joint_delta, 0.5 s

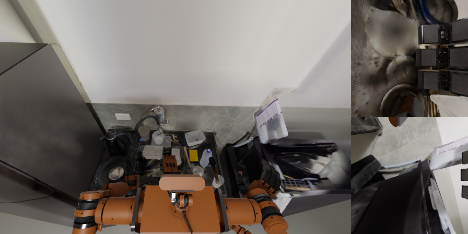R joints 65 -63 -125 -117 -126 101 121, 245 -483 315, 79 -1 -61, 0 100 -3, 114, tips -129 -30 147, -227 -163 110, -205 -195 107, -176 -221 96. L joints -111 -106 -5 71 64 -94 107, 388 46 13, -23 13 -96, 56 83 -2, 23, tips -135 66 123, -120 93 121, -95 118 120, -71 141 108. Camera -120 35 1258, 68 -2 -74, 0 -100 3

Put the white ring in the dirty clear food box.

Rt500501500i500500500m501500501r501500501 L504498501487505504489486t499502498i505493492m514485492r513485492
